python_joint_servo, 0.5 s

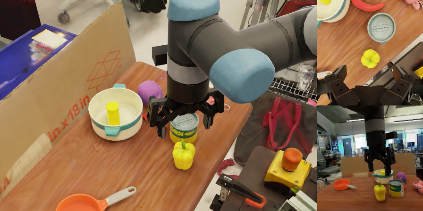R joints -209 -85 125 -131 -90 13, 451 -96 119, 1 -1 -100, -67 -75 0, 85. Camera 205 379 730, 38 -59 -72, -84 -54 0
arm.servo_j([-3.644, -1.476, 2.176, -2.280, -1.575, 0.226])
arm.gripper.move(0.085)

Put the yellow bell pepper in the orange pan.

arm.servo_j([-3.648, -1.459, 2.185, -2.299, -1.574, 0.223])
